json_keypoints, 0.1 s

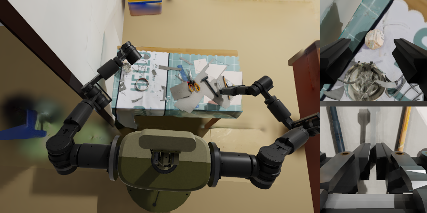R 487 -371 25, 37 16 -91, 40 -92 0, 6. L 648 287 62, 30 21 -93, 57 -82 0, 55. Camera -34 23 1257, 30 1 -96, 6 -100 1
{"right": {"points": [442.9, -390.2, 135.3, 482.0, -358.7, 25.5, 492.5, -383.0, 25.5]}, "left": {"points": [611.7, 262.8, 173.5, 669.4, 256.6, 62.0, 627.1, 318.3, 61.8]}}

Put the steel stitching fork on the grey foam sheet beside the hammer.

{"right": {"points": [443.0, -389.6, 129.8, 483.5, -360.9, 20.1, 491.6, -379.2, 20.1]}, "left": {"points": [611.7, 262.8, 173.5, 669.9, 255.8, 62.0, 626.5, 319.1, 61.8]}}
